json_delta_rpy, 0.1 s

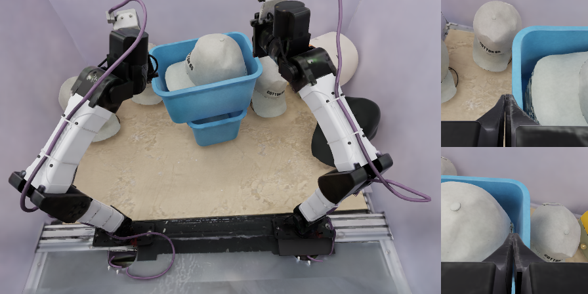R 424 -139 456, 94 25 -23, 27 -96 3, 0. L 373 173 419, 92 16 -35, 18 -98 5, 0. Camera -171 -28 893, 50 -1 -87, -4 -100 -1

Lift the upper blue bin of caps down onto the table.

{"right": {"position": {"x": -0.4, "y": 0.3, "z": 0.0}}, "left": {"position": {"x": -0.1, "y": -0.2, "z": 0.6}, "rotation": {"roll": -0.1, "pitch": -0.1, "yaw": -0.1}}}
